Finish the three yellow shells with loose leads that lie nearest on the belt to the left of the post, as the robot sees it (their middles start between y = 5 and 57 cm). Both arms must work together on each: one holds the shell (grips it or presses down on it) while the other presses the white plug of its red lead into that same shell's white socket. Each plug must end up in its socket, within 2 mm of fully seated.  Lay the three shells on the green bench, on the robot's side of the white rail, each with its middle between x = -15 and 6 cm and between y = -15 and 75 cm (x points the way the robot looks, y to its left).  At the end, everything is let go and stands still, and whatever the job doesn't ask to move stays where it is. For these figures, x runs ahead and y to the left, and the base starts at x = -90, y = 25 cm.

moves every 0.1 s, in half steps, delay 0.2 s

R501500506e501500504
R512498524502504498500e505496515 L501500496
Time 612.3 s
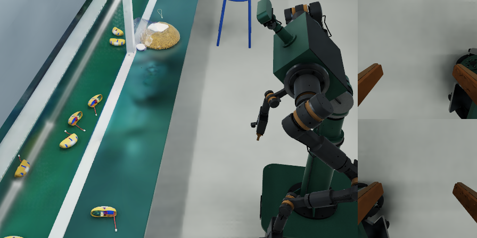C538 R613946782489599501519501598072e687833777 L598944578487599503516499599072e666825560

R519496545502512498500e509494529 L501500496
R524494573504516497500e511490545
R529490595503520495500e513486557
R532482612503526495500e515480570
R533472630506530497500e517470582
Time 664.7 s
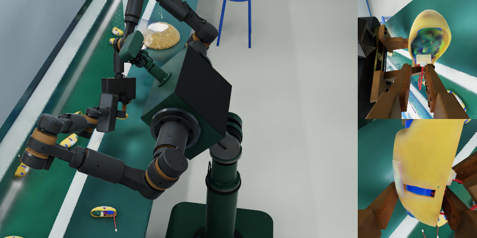C538 R440799633500586450425467443036e462686722 L438790628515560579488580441015e410713504

L488488490
hold
hold
hold
R499510516504500501500e504496499
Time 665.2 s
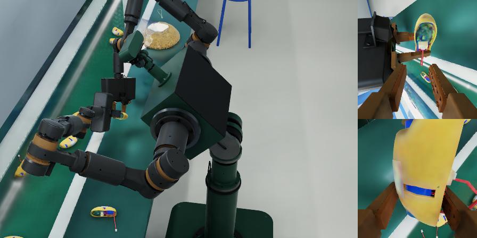C538 R440799633500586450425466443036e462685722 L435784622514560579488580442022e413709494

R495536559513496506500e509496503
R494564614524490510500e512496512
R503582658532484511500e513498520
R519586681536480509500e516498524
R540578686535478503500e516500526
R556566675530478497500e517500528
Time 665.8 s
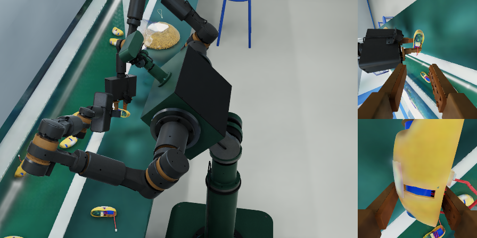C538 R439814659496594467434473430036e464685725 L435784622514560579488580442022e413709494

R562550646523480494500e516502526
R558534608517484493500e514502522
R538518563509492494500e508500513
R516506524e505500505
R503500504
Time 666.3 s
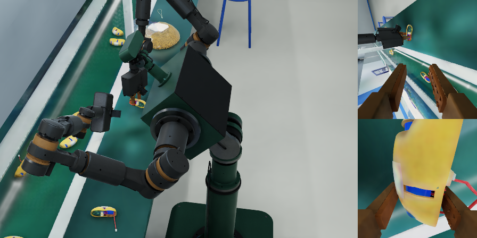C538 R452827697503599489448492415036e468685730 L435784622514560579488580442022e413709494

hold
hold
hold
R500508500502500502500 L497506494501514508514
R500514500 L496512490504526515514
R503508504 L495508495504516510507
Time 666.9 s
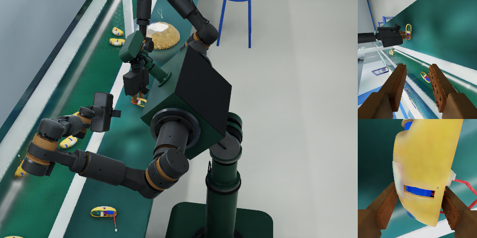C538 R453828698503599490448493415036e468685730 L435784621515560579485580442026e413710494

R500508502504498499500 L497506494502514510500
R500510500504500501500 L497508494502520514500
R500510500 L497508494504518512500
R501508504504498501500 L497508494504518510500
R500508502 L497508494502518510500
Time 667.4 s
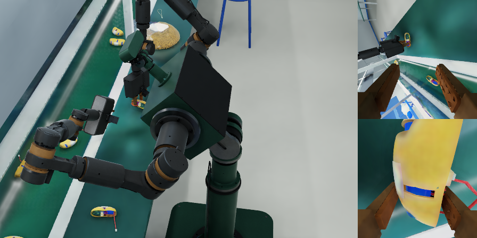C538 R453831698502600492448494415036e465684720 L435787619523560576465578449036e410715492

R500508502504500499500 L497506494502514510500
R500508500 L497504496503512508500
R500506500504500501500e493502457 L497504496503512508500
R500506500e495502454 L497506496501512508500
R500506502 L499506496501512506500
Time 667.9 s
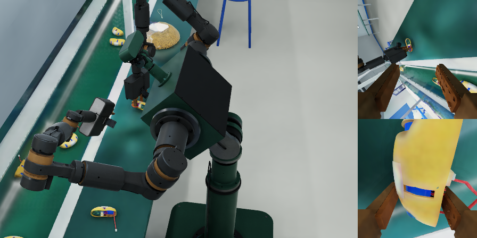C538 R454832699501600494448496415036e463684711 L434789618529561574451576457036e408719491

R500504500 L497504496501510506500
R500504500 L497504496501508506500
R500504500502500500500e497504470 L500502498503508506500
R500504502e497502470 L500502498503506504500
R501504506 L500504498501506504500
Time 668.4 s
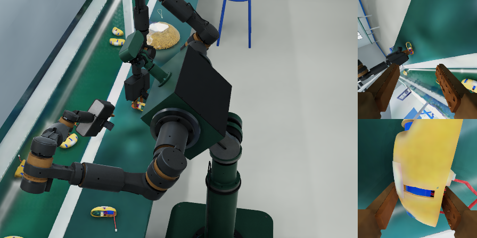C538 R453834698501600496448497415036e462685703 L434790617532562572442573463036e408722490

R500504502502500502500 L498504498501508504500
R500504500 L498502498501508504500
R500504502e495504495 L498504498501508506500
R500504500502500500500e494504503 L500504498501508506500
R500504498 L499504496501508506500
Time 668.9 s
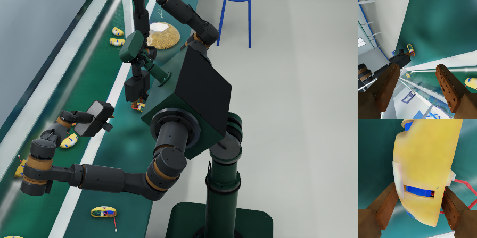C538 R453835699500600498448498414036e462686695 L433790616534562570437571468036e407724490

R500506500502498500500 L499504496503508506500
L500502498500506502500
hold
hold
hold
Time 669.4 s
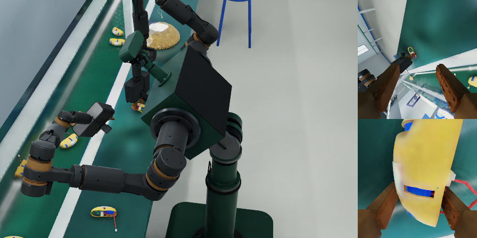C538 R453835699500600499449499414036e461687693 L433791615536563568432568473036e406725491

hold
R500500500500500500515
R500500500500500500515
R500500500500500500508
hold
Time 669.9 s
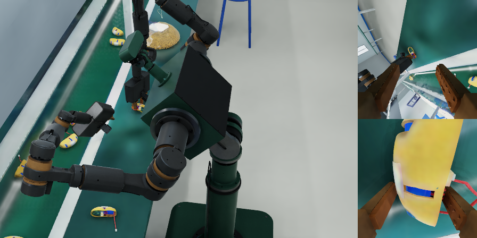C538 R453835699500600499449499414046e461686694 L433791615536563568432568473036e407725491

hold
hold
R502456500
R500412500
R467404485494486503510
R448416476494470503510e547516657
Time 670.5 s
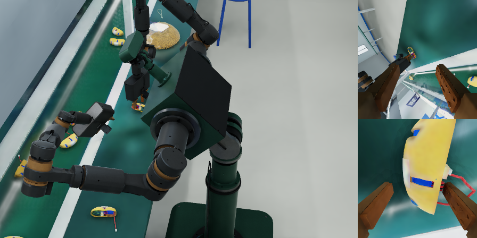C538 R454830700501600501450502413050e464684706 L433791615536563568432568473036e407725490

R465454481496446503500
R489488492498426500500
R500500498500420498500
R500500498498420500500
R502500498498422500500
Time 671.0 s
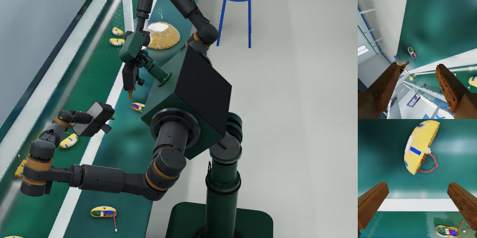C538 R447816698500600500496500400060e474686741 L433791615537563568432568473036e406725491

R502500498500420498500
R500502498500456498500
R500502498498492500500
hold
hold
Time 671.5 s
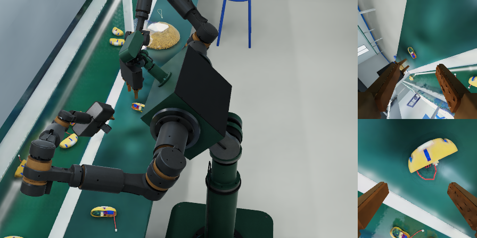C538 R448816697501600500552499414060e472691749 L433791615537563568432568473036e406725491

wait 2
R494500501e497500496
R477502506504496501500e491502491
R453504512509492503500e479504483
R433504513509488503500e470506477
R417504513508484501500e463510470
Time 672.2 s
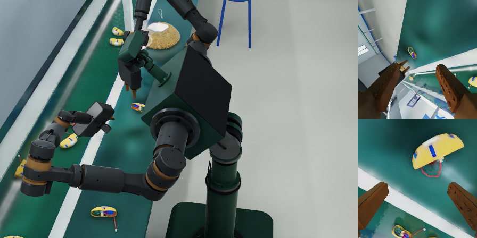C538 R444816698500600501553501415060e471692748 L433791615537563568432568473036e406725491

R406504509510482500500e458514464
R397502502511482502500e453518459
R394500493506480501500e450520455
R394498485504478499500e450524451
R397498474504476497500e449528449
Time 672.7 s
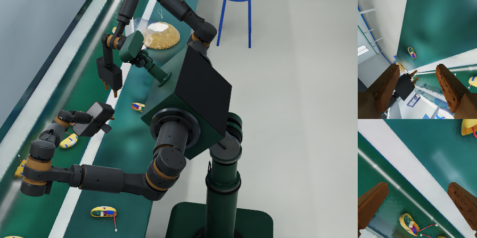C538 R420817701498600510566509426060e460695739 L433791615537563568432568473036e406725491

R403498463500476498500e451530447
R411496454495476497500e457530448
R421494450495476497500e459532450
R430496444493480497500e464532453
R442496444491482495500e469530456
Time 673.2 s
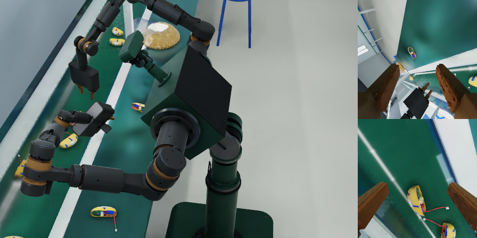C538 R395816693498600509582507443060e448702726 L433791615537563568432568473036e406725491

R453496449489482498500e476524461
R464498455490486500500e483520470
R475498468494490499500e486516478
R485498480496494499500e492510485
R495500493e497504494
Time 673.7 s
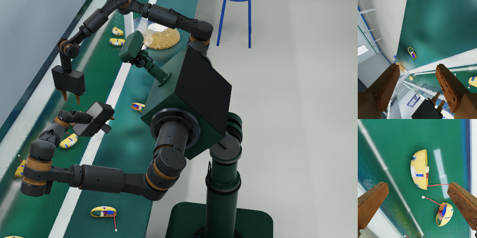C538 R382815680499600501590501456060e441709717 L433791615537563568432568473036e406725491

hold
hold
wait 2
R500508498 L497508492504514510500
R499518496500498500500 L494516487505528517500
R499522494502496500500 L494518485505530519500
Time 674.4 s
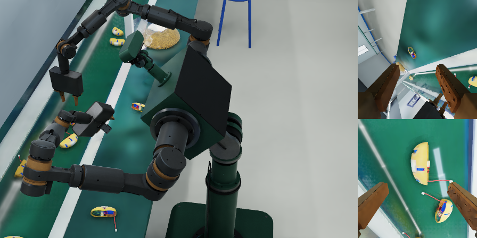C538 R381815678500600500591500458060e440710715 L433792615537563568430567475036e406725491

R499522496 L494518485505530519500
R499522496500498500500 L494518485505530519500
R501522496 L494518485505530519500
R501522496500496500500 L494518485505532519500
R499522496 L494518485505532519500
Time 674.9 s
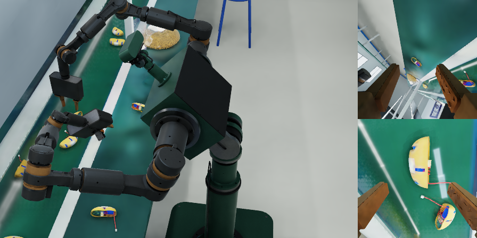C538 R380821677500600500592500460060e438713713 L432796610543568559415553501036e405730492

R499522494 L492520485505530519500
R499522494500498500500 L494520485503530520500
R499522496 L494518485503532520500
R499522496500498500500 L494516485505530519500
R500512498 L497510492504516512500
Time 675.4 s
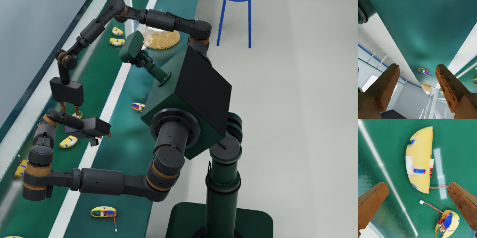C538 R380826676500600500592500462060e437717712 L430802606546574548412536529036e403733494

R500512500 L497510492502516510500
R500514498 L494512489502522514500
R502514498 L494510491504518512500
R500512500 L496510490504518512500
R500512502 L496512490502518512500
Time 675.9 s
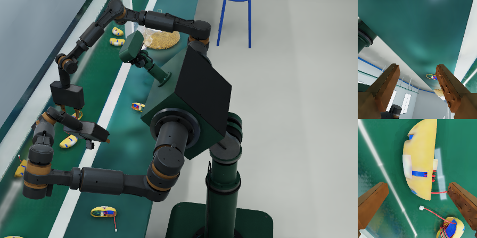C538 R380830675500600500593500463060e436719712 L429805603546579542416524548036e403734497

R500512500 L497510492502516510500
R500510500 L497508494501514508500
R500510500 L497506494501512508500
R500508500 L499506494503512508500
R500508500 L499506494503512508500
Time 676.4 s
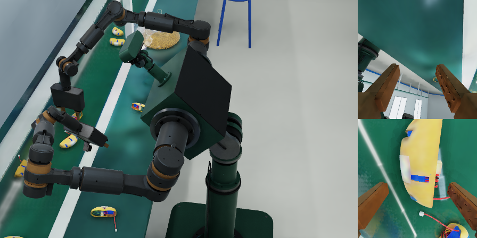C538 R380833675500600500593500463060e435721711 L428808600544582537422515561036e403734498

R500508500 L497506494501510506500
R500506500 L497504496501508506500
R500504500 L497504496501508506500
R500504500 L499504496501506504500
R500504502 L500504498501506504500
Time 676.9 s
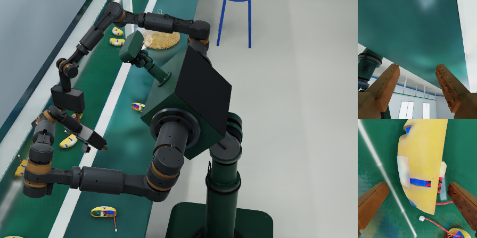C538 R380835675500600500593500463060e434722711 L427809599542584534427509568036e403734498

R500504500 L498502498501506504500
R500504500 L498502498501506504500
R500504500 L499504496503506504500
R500504500 L499504496503506504500
R500504500 L497502496501506504500
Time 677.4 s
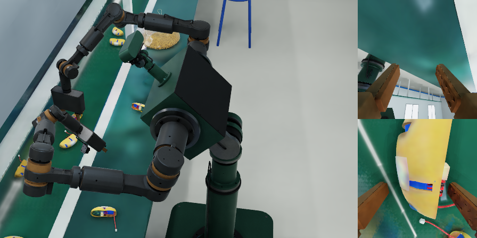C538 R380836675500600500593500463060e434723711 L427810598541585532431506572036e403734499

R500504502 L500502498501506504500
R500504500 L500502498501506504500
R500504500 L499504496501506504500
R500504500 L498504498501506504500
R500504500 L498502498
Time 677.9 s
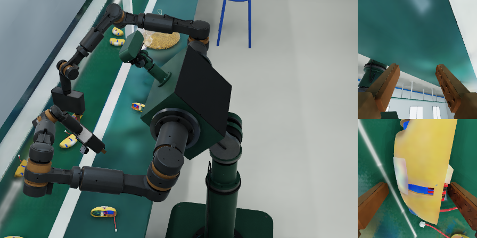C538 R380838675500600500593500463060e434723711 L426811597540586531435503576036e403734499

hold
hold
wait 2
R500500500500498500494
R500500500500498500494
R500498500500500500487
